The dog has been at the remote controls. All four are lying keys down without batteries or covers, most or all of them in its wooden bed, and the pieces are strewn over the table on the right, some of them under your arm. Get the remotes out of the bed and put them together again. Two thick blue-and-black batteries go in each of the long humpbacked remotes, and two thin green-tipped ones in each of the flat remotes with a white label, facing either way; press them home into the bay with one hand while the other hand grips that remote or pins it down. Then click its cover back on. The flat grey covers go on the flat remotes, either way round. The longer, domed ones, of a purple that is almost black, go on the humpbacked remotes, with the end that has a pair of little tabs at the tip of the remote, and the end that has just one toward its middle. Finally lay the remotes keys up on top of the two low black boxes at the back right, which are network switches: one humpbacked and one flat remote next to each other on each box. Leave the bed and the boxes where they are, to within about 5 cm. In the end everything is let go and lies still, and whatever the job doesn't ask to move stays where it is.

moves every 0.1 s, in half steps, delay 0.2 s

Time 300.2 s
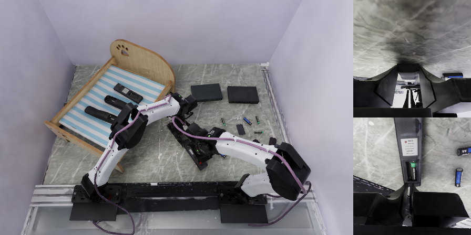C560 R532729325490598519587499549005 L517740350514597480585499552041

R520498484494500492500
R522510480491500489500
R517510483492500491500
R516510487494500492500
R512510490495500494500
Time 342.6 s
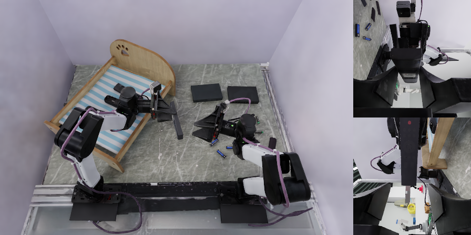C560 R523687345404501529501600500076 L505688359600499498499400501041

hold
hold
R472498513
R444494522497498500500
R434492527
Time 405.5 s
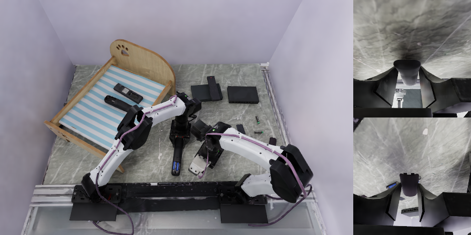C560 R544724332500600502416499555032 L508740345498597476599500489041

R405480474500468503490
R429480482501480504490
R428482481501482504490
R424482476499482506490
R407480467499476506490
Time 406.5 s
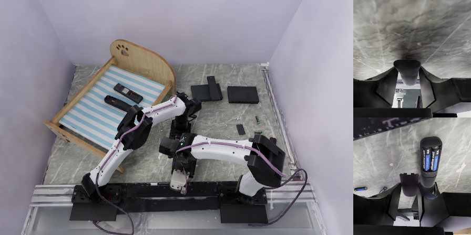C560 R517725322501600502402501522032 L508740345498597476599500489041

R449484475499490506490
R455484480499492506490
R466482486499494506490
R475488492499498506490
R479492496498498507490
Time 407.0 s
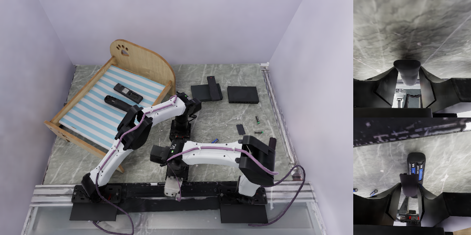C560 R508726317502600502401501512032 L508740345498597476599500489041

R482496497498498507490
R485502494
R489508493
R494508492
R498506491
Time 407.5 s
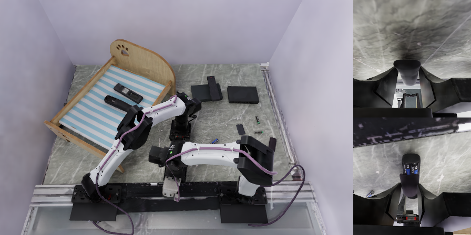C560 R506727317499600503401499512032 L508740345498597476599500489041

R500502490
R501498492
R502498490
R502498490
R502498490
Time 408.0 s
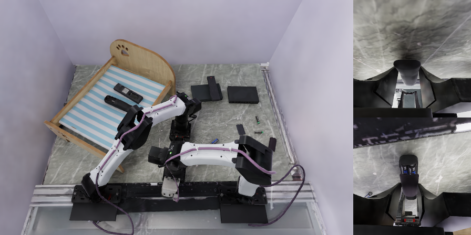C560 R505728317498600503401498512032 L508740345498597476599500489041

R502498490
R504498492
R503498495
R503498495
R503498497
hold
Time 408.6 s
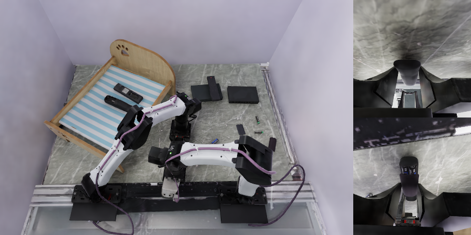C560 R505728316498600501401498512032 L508740345498597476599500489041

hold
hold
R498496501
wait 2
R497498503
R497498503
R497498503
R498502504
R498508507
R499512511
R500518513501502502490
R498520514
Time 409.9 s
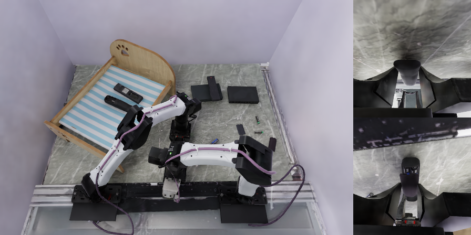C560 R506728316499600501401499511032 L508740345498597476599500489041

R500520510
R500520510
R502518509
R503518507
R503516507
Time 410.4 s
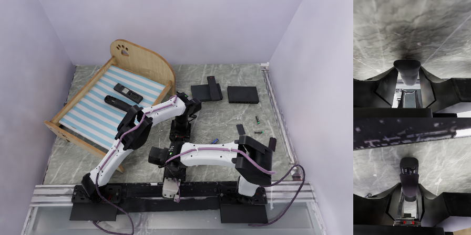C560 R505728316498600501401498510032 L508740345498597476599500489041

R503516507
R503514507
R501510504
R500504503
hold
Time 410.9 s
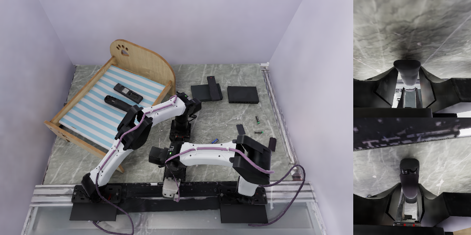C560 R506730317499600501401499511032 L508740346498597476599500489041

hold
R501504502
R503508503
R503510503
R501512504
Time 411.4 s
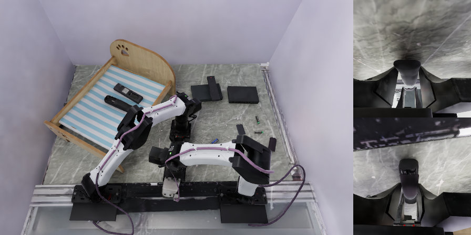C560 R505731317498600501401498511032 L508740346498597476599499489041

R500512503
R500512503
R500512503
R500512503
R503514500
R506518498499500496490
R509520495
